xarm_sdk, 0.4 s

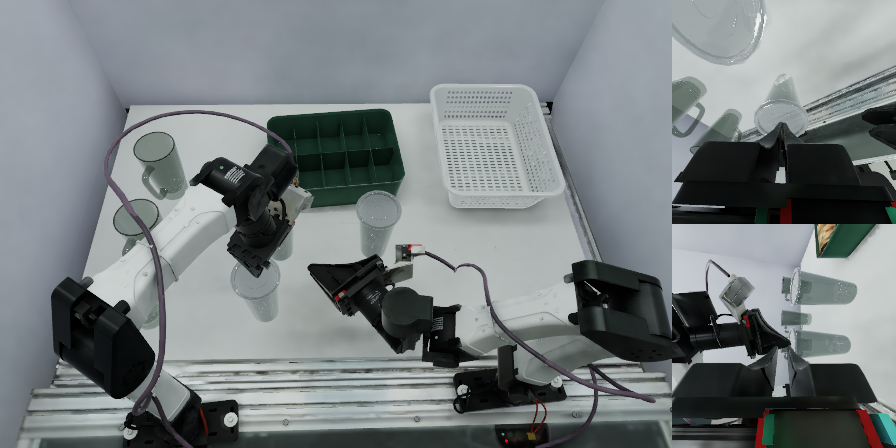R 190 34 199, 86 51 -7, 1 -16 -99, 16. L 216 138 176, 13 -9 -99, -61 -79 -1, 1. Camera -181 50 928, 53 -7 -84, -12 -99 1
right.set_servo_cartesian([190.1, 34.0, 199.0, -94.2, -7.9, -58.9])
right.set_gripper_position(157)
left.set_servo_cartesian([216.2, 138.5, 176.2, -179.4, -9.1, -37.8])
left.set_gripper_position(12)

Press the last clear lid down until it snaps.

right.set_servo_cartesian([190.2, 34.0, 198.9, -94.2, -8.0, -58.9])
right.set_gripper_position(145)
left.set_servo_cartesian([214.1, 141.0, 173.7, -179.7, -9.6, -37.7])
left.set_gripper_position(17)
